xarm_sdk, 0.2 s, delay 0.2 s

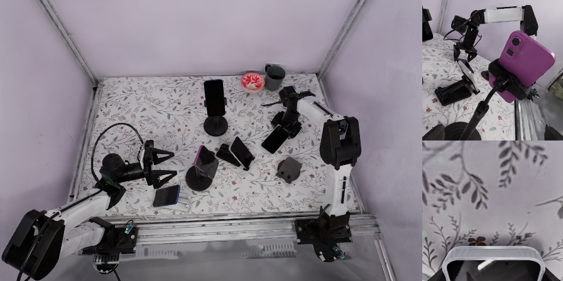R 419 -319 13, 0 1 -100, -70 -71 -1, 75. L 208 147 200, 19 -98 -3, -89 -18 41, 94. Camera -107 32 971, 46 -3 -89, -4 -100 1
right.set_servo_cartesian([418.6, -319.5, 13.5, -179.7, 0.2, -44.8])
right.set_gripper_position(679)
left.set_servo_cartesian([208.2, 147.1, 200.4, 94.4, -65.6, 6.7])
left.set_gripper_position(844)

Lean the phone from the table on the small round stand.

right.set_servo_cartesian([414.2, -315.3, 49.2, -179.8, -1.4, -44.6])
right.set_gripper_position(310)
left.set_servo_cartesian([208.1, 147.1, 200.4, 94.3, -65.6, 6.7])
left.set_gripper_position(850)
